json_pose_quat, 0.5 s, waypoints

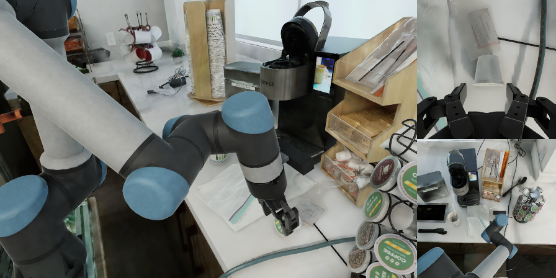R 488 -222 47, 26 0 -97, 0 -100 0, 58. Camera 208 -551 488, 34 81 -48, 90 -42 -8
{"arm": {"position": [0.488, -0.222, 0.047], "rotation": [0.001, 0.991, 0.001, 0.131], "gripper": 0.058}}

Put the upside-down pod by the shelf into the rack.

{"arm": {"position": [0.484, -0.223, 0.047], "rotation": [-0.003, 0.984, 0.000, 0.176], "gripper": 0.057}}
